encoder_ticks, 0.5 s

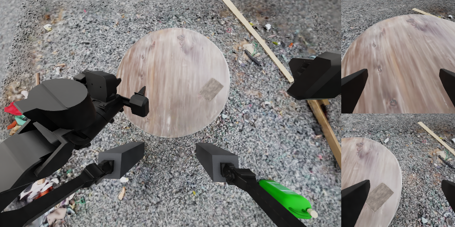R joints 0 81 109 -68 0 -1, 349 -330 298, 77 0 -63, 1 -100 1, 86. L joints -40 84 78 -30 -17 -13, 360 91 184, 79 -27 -56, -32 -95 0, 86. Camera 225 -53 481, 14 5 -99, 0 -100 -5
2050,2964,3285,1279,2047,2040,86,1591,2999,2936,1706,1852,1905,86

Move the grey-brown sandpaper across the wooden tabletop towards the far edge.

2050,2964,3285,1279,2047,2040,86,1467,3185,2953,1907,1831,1908,86
